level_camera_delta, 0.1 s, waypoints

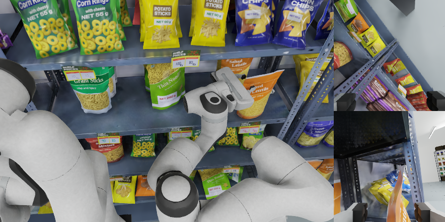R 331 661 768, 92 -5 39, 39 15 -91, 54. L -498 896 336, -15 88 45, -52 32 -79, 78. Camera 865, 0 74 68, 100 0 0

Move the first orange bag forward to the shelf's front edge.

R447507511500490502511 L500500500500500499500
